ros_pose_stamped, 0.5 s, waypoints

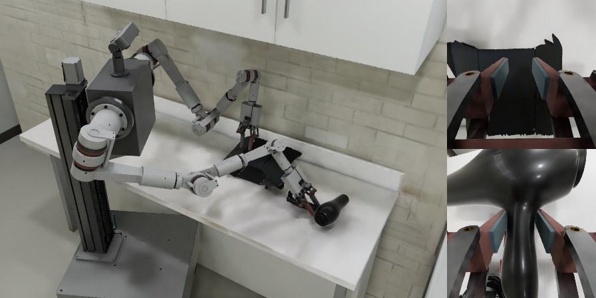R 763 -82 50, 60 -25 -76, -53 -84 -14, 37. L 466 163 174, -9 -19 -98, -91 42 0, 33. Camera 539 -1497 1290, -9 82 -56, 99 10 0
right_pose: {position: {x: 0.7631, y: -0.0823, z: 0.0502}, orientation: {x: 0.894, y: -0.285, z: 0.345, w: 0.031}}
right_gripper: {position: 0.0368}
left_pose: {position: {x: 0.4656, y: 0.1634, z: 0.1737}, orientation: {x: 0.535, y: -0.838, z: 0.056, w: 0.091}}
left_gripper: {position: 0.0329}

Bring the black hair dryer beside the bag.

right_pose: {position: {x: 0.7517, y: -0.1053, z: 0.0812}, orientation: {x: 0.890, y: -0.291, z: 0.349, w: 0.030}}
right_gripper: {position: 0.0000}
left_pose: {position: {x: 0.4657, y: 0.1632, z: 0.1739}, orientation: {x: 0.535, y: -0.838, z: 0.056, w: 0.091}}
left_gripper: {position: 0.0334}
